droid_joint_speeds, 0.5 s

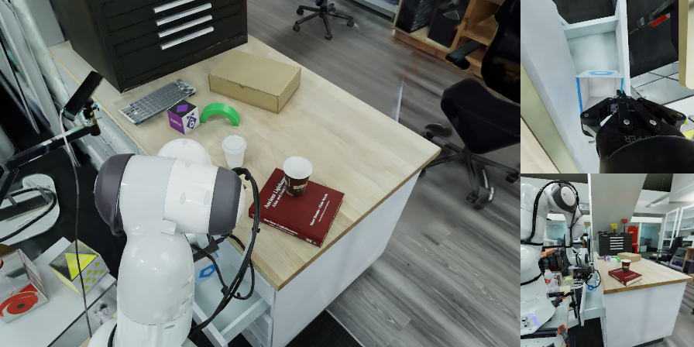R joints 10 19 26 -151 -40 166 3, 293 281 -77, 1 -1 -100, -94 34 -1, 3. Camera -40 -262 1017, 52 41 -75, 62 -78 0

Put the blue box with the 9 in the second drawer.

[0.45, 0.39, -0.54, 0.22, -0.32, 0.28, 0.34, 1.00]
